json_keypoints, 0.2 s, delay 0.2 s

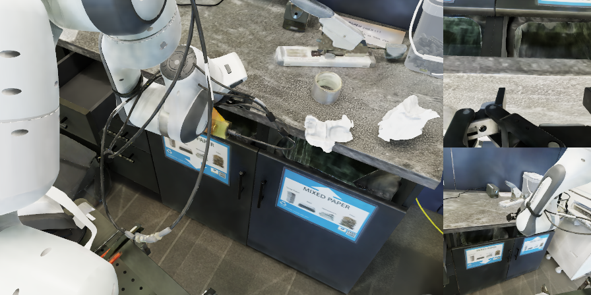R 601 211 52, 60 17 -78, -28 96 -1, 87. Camera 50 -275 726, 47 44 -76, 68 -73 0
{"arm": {"points": [528.5, 189.7, 145.9, 615.9, 159.0, 52.6, 585.4, 262.0, 51.9]}}

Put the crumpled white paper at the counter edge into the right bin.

{"arm": {"points": [541.9, 121.6, 249.1, 613.0, 80.4, 146.2, 593.2, 186.8, 146.9]}}
